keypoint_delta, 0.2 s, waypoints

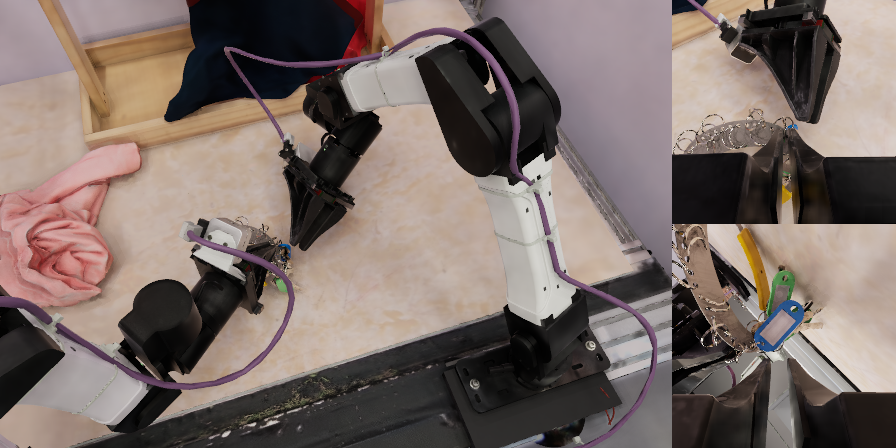R -58 658 378, -58 57 -58, 67 74 5, 15. L -100 628 342, 48 8 88, 88 -2 -48, 6. Camera 724, -1 85 52, 100 1 0

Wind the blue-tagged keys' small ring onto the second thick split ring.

R483477505503512505519508493 L496510494495507501505506496
